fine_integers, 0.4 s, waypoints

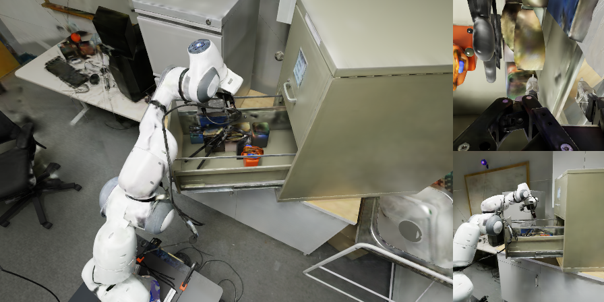R 746 -26 402, 35 -17 -92, 75 64 17, 42. Camera 108 -355 1104, 50 28 -82, 50 -87 0
74577,-2625,40173,11931,24656,11,4158

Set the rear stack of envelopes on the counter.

76553,-5691,28531,12364,25496,-685,4158
